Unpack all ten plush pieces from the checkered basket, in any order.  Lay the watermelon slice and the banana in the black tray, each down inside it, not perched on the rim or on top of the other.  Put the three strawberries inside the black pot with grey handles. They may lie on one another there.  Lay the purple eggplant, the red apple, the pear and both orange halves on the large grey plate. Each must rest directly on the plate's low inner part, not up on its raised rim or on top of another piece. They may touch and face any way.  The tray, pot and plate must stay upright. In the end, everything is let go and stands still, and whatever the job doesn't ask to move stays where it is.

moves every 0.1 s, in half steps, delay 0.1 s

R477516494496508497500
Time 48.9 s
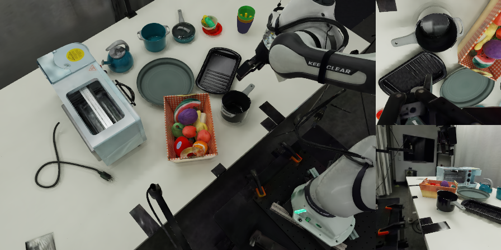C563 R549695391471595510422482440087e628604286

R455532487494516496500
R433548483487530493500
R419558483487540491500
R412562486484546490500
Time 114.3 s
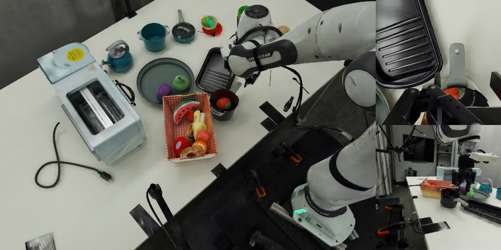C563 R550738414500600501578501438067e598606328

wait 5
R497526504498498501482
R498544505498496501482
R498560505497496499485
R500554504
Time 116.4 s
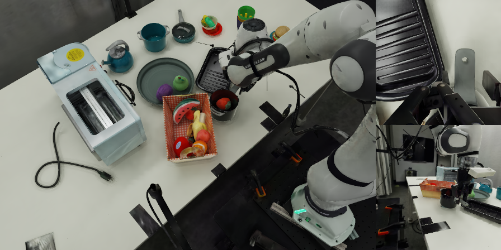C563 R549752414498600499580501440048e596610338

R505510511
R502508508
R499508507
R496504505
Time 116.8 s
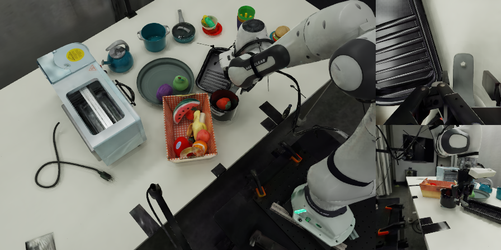C563 R550753415500600500580500440048e596611339

R497502504
hold
hold
hold
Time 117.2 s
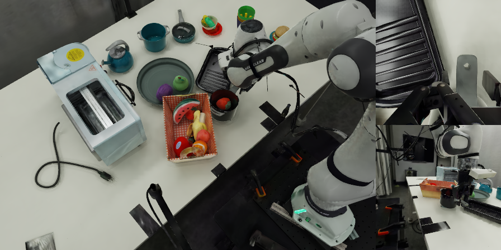C563 R550754416500600500579500439048e595611340

hold
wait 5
R501498497500500500460
R501498497500500500460
R501498497500500500460
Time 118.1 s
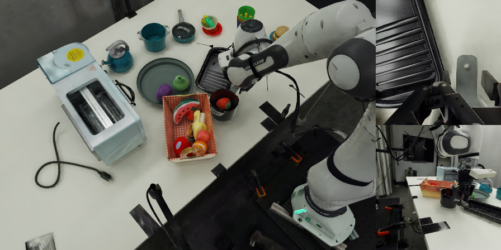C563 R550754416500600500579500439035e595611340

R501498497500500500464
R501498497500500500473
R501498497500500500474
R501498497500500500474
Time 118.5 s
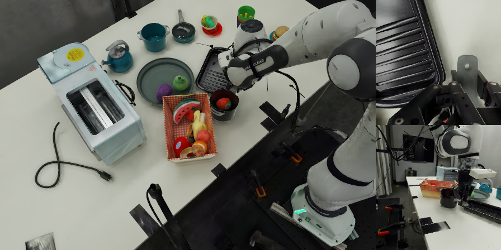C563 R550754416500600500579500439026e596611339

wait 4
R513490495
R525482492500502500490
R541482488500504500490
R552482487500506500490
R552484487
R546488488501504502490
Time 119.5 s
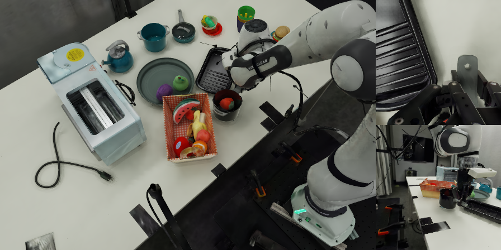C563 R556752415501600500578499437026e597609337

R535490489
R522492491
R517496494
R513500495500502504490
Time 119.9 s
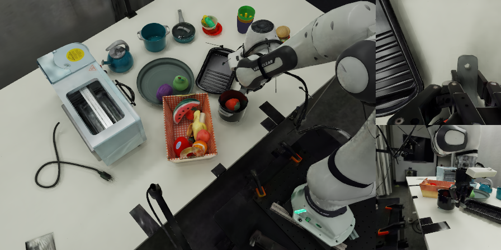C563 R560752413502600500577499436026e598608335

R516504496
R517506498
R513504500
R510502502
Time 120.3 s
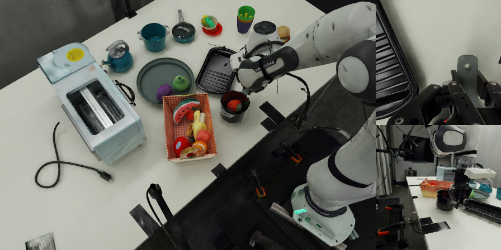C563 R562753412502600500576498435026e598608335

R504500503
hold
hold
hold
hold
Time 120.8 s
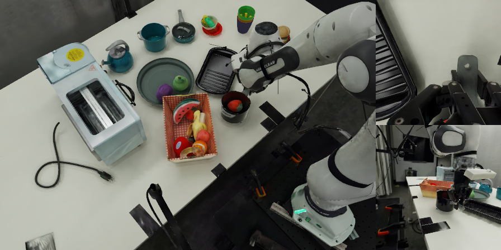C563 R562753412501600500576499435026e599608335

hold
hold
hold
hold
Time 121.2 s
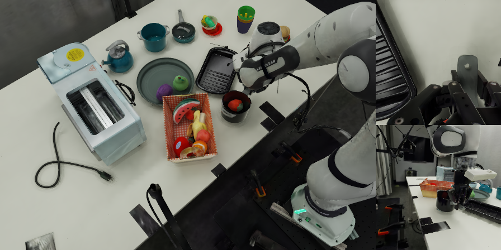C563 R563753413500600500577500436026e599608335

hold
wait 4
R499500498500500500540
R499500498500500500540
R499500498500500500540
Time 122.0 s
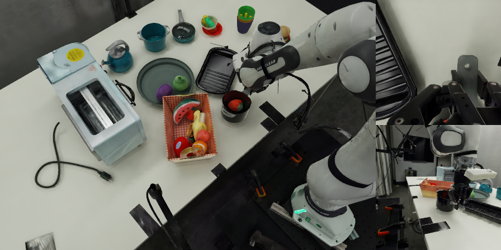C563 R563753413500600500577500436035e599608335

R499500498500500500534
R499502498500500500524
R499502498500500500515
R497502499500500500505
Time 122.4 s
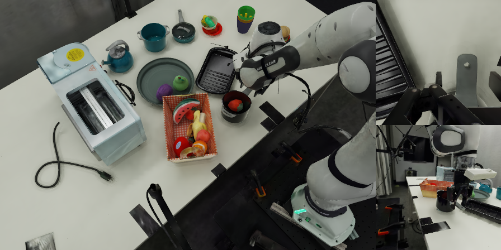C563 R563753413500600500577500436069e599608334

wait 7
R492462497
R483424493
R462396483503502501500
R447380471504500500500
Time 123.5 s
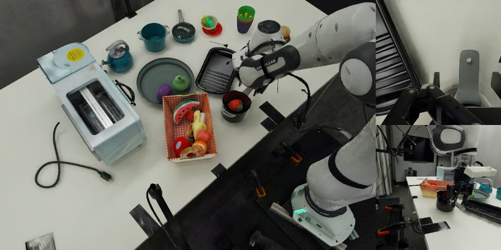C563 R560747413499600502576502435069e599606330

R432398463507500501500
R425422455507502501500
R436450454504502500500
R438468453504504500500
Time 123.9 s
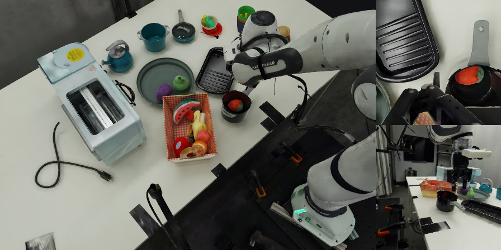C563 R548734408496600508577508437069e599603320

R436476454504504500500
R440480461504504500500
R434482459507504501500
R431482461510504502500
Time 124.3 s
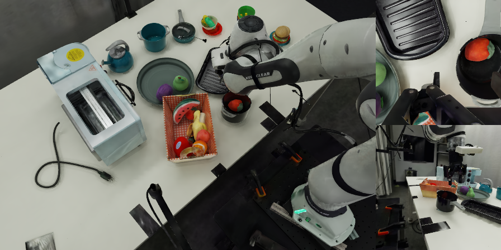C563 R537731402495599510577510437069e598602315

R435486466510504502500
R434488466512502501500
R432490467513502500500
R437492469513502500500
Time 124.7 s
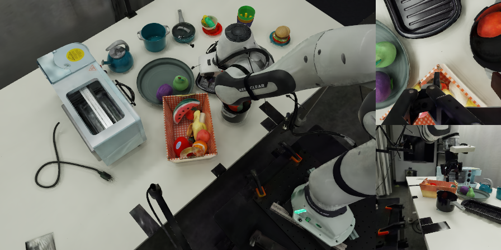C563 R524729395493599515576515437069e596602313

R433498469513502500500
R426502470513502500500
R431506475512502501500
R423514476510502502500
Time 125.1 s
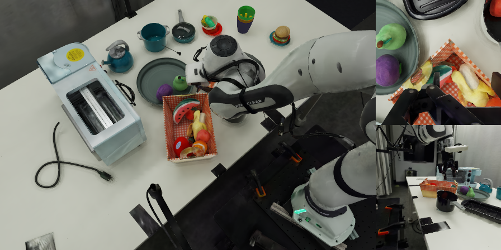C563 R515728389492598520576519437069e595602312

R420520480510502502500
R419522485508502503500
R435520495505502502500
R442518500
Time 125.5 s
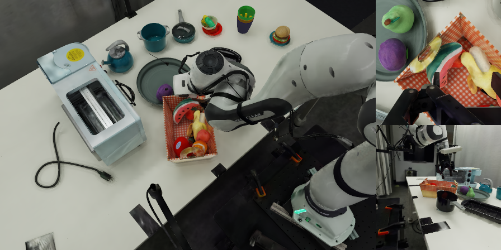C563 R505730383491596525576523439069e593603314

R449518506
R450516508503502501500
R454516507
R459516507
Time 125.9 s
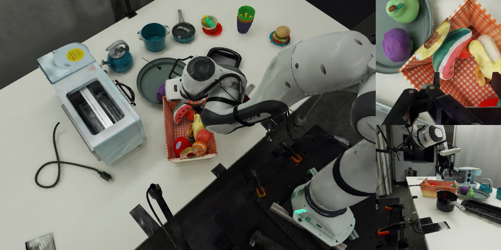C563 R500731382490596526575524439069e591604317

R463514507
R467514510
R469512509
R471512510
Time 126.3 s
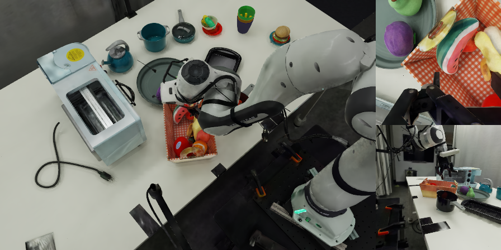C563 R496732381490596526575524439069e589605319

R474510511
R480508514
R486508516
R490506516
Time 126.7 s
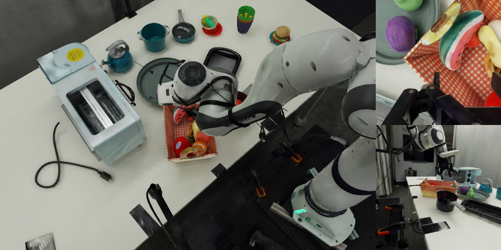C563 R494733380489596526575525439069e588605320

R492506515
R492506515
R494506514
R496506511
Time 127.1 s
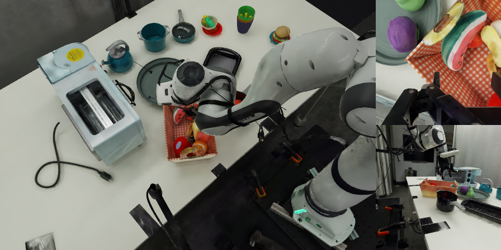C563 R493733381490596526575525439069e587606322

R499504507
R500502504
hold
R503498501
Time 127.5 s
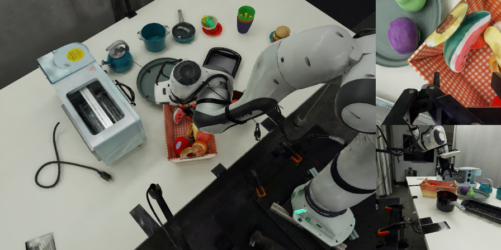C563 R493734382491596526575524438069e586607323

R504496500
R504496500
R504496500
R504496500
R504496500
R504496500
R504498500
R504526507504500503500
R500554513
R497576515
R489574505496500506500
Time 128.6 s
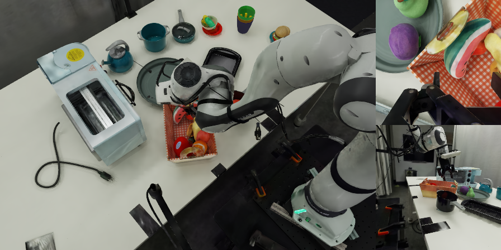C563 R495738385492595529575525438069e585608326

R482574505495500507500
R478564505496500506500
R472554507497500508500
R471548506497500508500
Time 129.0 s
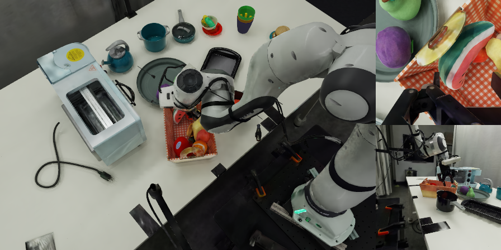C563 R495746386492595529574525438069e582611331

R471542506496498506500
R473538505498498505500
R473534505498498505500
R474534502498498505500
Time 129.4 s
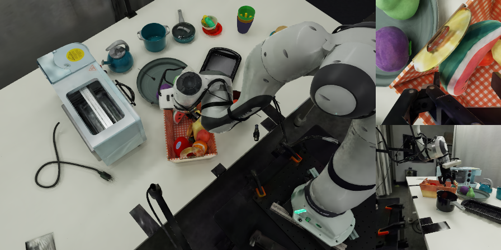C563 R495750387492595529574525438069e580613334

R476532501496498506500
R476532501496500506500
R478526500496500506500
R477520498496498506500
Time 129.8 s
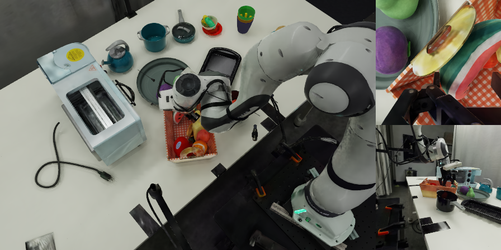C563 R494752388492596529574525438069e579614336

R479516497498498505500
R479512497499498507500
R480512497498498505500
R479512495498498505500
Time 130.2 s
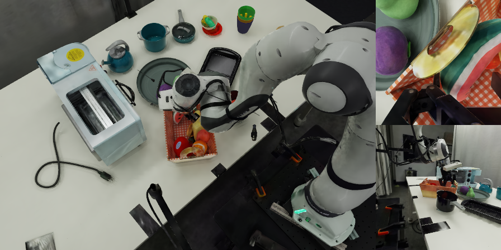C563 R494753388492595529574525438069e578615336

R485512497
R487510497
R494506501
hold
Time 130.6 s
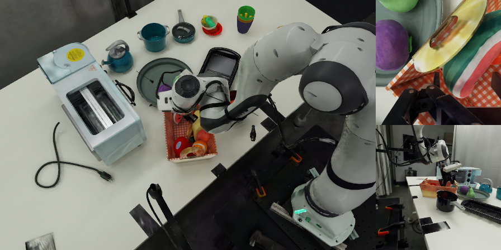C563 R492755388490596528574526438069e577616337

hold
hold
R502496499
R502498499
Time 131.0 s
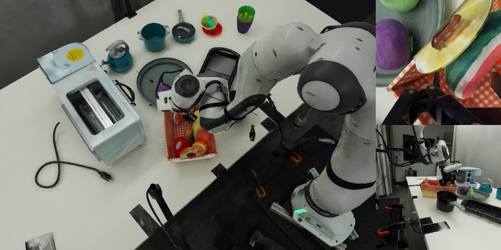C563 R491755388490595528574526438069e577616338

R504498498
R504498498
R504498498
R504498498
R504498498
R504498498500500500460
R504498498500500500460
R504498498500500500460
R504498498500500500460
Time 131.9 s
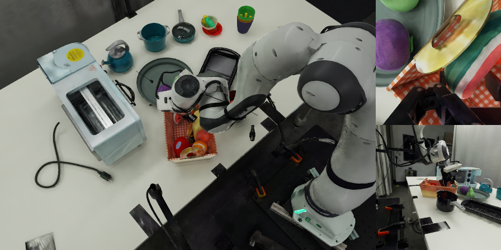C563 R491755388490595528574526438045e577616338

R504498498500500500460
R504498498500500500460
R504498498500500500460
R504498498500500500460
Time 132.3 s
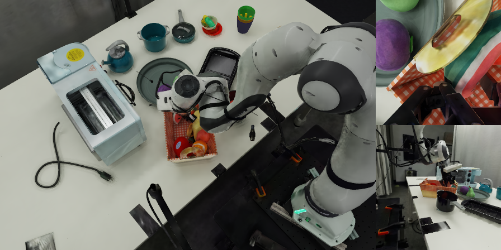C563 R491755388490595528574526438044e577616338

hold
hold
hold
hold
R503478480
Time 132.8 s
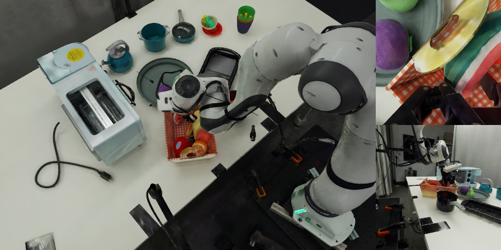C563 R492754388490595528574526438044e578615336

R508460458
R517440444
R523424435
R540416446498502501490
